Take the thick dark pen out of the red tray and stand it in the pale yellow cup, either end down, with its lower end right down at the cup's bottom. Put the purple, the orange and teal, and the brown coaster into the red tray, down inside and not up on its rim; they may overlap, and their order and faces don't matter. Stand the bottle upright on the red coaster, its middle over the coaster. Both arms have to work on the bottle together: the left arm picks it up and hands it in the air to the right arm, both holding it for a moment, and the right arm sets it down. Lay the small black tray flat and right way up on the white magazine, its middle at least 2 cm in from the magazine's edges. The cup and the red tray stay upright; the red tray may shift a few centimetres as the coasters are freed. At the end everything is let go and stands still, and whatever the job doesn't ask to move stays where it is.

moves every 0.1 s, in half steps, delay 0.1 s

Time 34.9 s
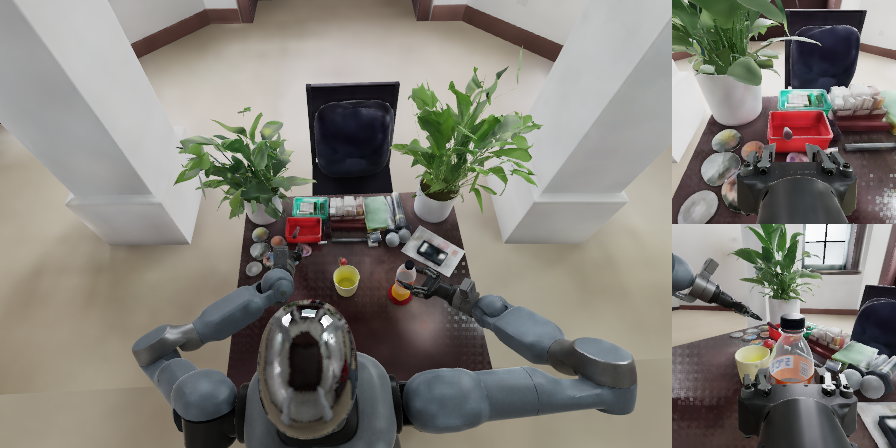C557 R547786383426535558561499579063e626694282 L453794420502558582600502496046e377749305

R504508502 L503510510501494498500
R504506502 L502506505
R504504502500502500534
R504504502500502500534
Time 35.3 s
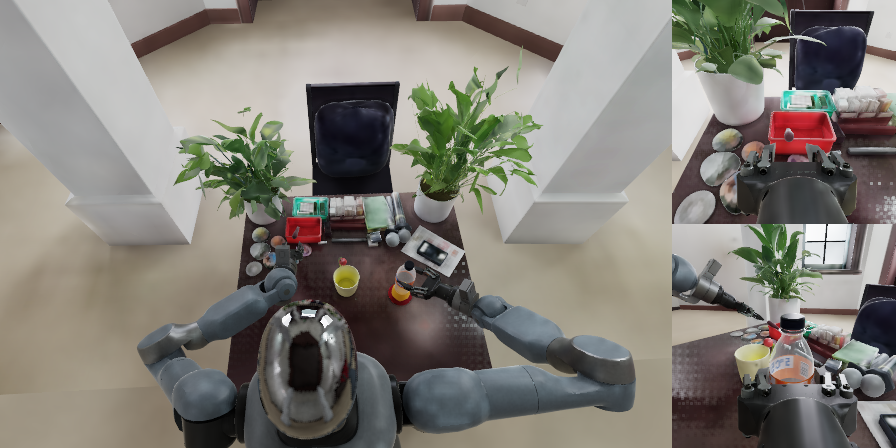C557 R547786384426535558562499579065e626694283 L453796421500557582600502499046e379750306

R503504499500500500529
R503504499500500500510
R503504499
hold
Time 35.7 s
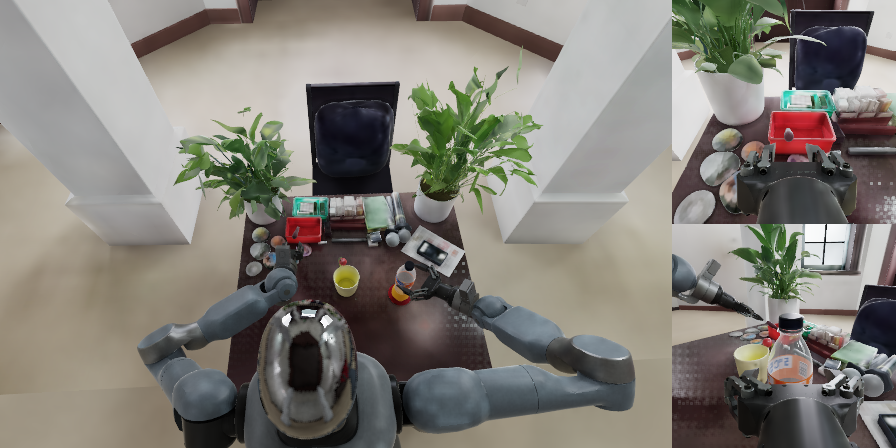C557 R547787384426535558562499579095e626694283 L453796421500557582600501499046e380750307

hold
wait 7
R515492489500500500508 L499510513
R531486478500500500508 L498518527
R547478470500502500506 L496524535
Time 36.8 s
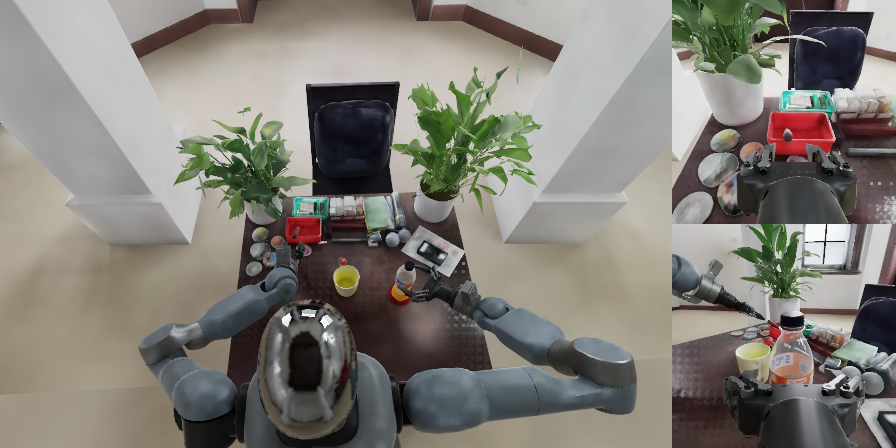C557 R549787382426535558562499579099e626694280 L454797423500557582600501499046e380751307

R551470465 L496526537
R552470467 L496528535499502502500
R551470469 L495522528
R555470466 L495516522
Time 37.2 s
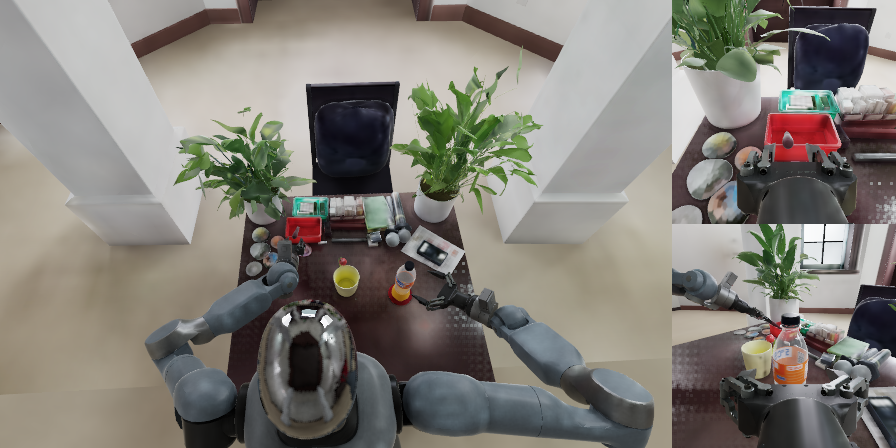C557 R559782374426535558562500579102e626695264 L454801429500557582600501499046e383752310

R557472467 L499514519
R548476472 L496514520e514510503
R542480476e493492465 L497516523e514510503
R525488486e495492485 L497512512500500500460
